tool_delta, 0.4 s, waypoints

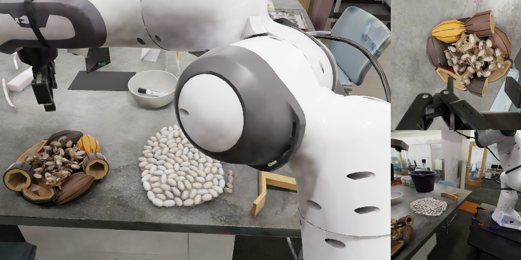R -317 456 641, -7 99 12, 22 14 -97, 70. Camera 717, 1 65 76, 100 -1 0

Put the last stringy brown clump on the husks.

R493500501498496501501
